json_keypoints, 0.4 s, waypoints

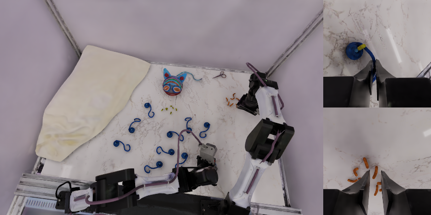R 490 -433 38, 3 -26 -97, -79 59 -18, 19. L 170 -269 38, 53 -66 -53, -40 -75 53, 5. Camera 54 -30 864, 44 2 -90, 6 -100 1
{"right": {"points": [486.3, -402.4, 153.8, 505.1, -444.9, 41.5, 474.7, -422.1, 34.4]}, "left": {"points": [106.2, -189.7, 101.8, 164.9, -278.4, 44.8, 174.8, -259.9, 31.7]}}

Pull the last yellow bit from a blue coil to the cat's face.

{"right": {"points": [350.3, -363.6, 204.8, 356.0, -368.8, 83.3, 322.3, -347.6, 87.5]}, "left": {"points": [106.2, -189.8, 101.7, 165.9, -276.7, 43.6, 173.9, -261.8, 32.9]}}
